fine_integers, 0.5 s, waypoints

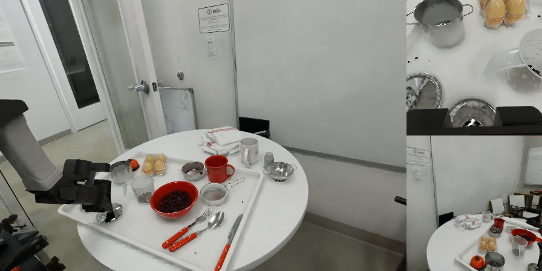R 346 132 33, 67 27 -69, 36 -93 -1, 13. Camera 46 -511 560, 74 51 -43, 52 -85 -12
34581,13229,3262,-27112,-5004,-11464,1258

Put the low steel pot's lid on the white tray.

34558,13114,3225,-27231,-4857,-11507,3227
